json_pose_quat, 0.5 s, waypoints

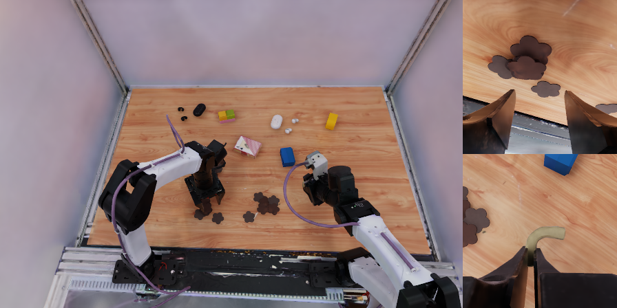R 252 -205 92, 67 42 -61, 54 -84 1, 9. L 218 114 40, -6 5 -100, 45 -89 -8, 52. Camera -144 -19 973, 51 6 -86, 2 -100 -5
{"right": {"position": [0.252, -0.205, 0.092], "rotation": [0.117, -0.861, -0.254, -0.426], "gripper": 0.009}, "left": {"position": [0.218, 0.114, 0.040], "rotation": [0.033, -0.971, -0.235, 0.025], "gripper": 0.052}}

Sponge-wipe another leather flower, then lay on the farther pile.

{"right": {"position": [0.253, -0.206, 0.093], "rotation": [0.116, -0.860, -0.254, -0.427], "gripper": 0.000}, "left": {"position": [0.191, -0.005, 0.054], "rotation": [-0.004, -0.940, -0.342, 0.008]}}
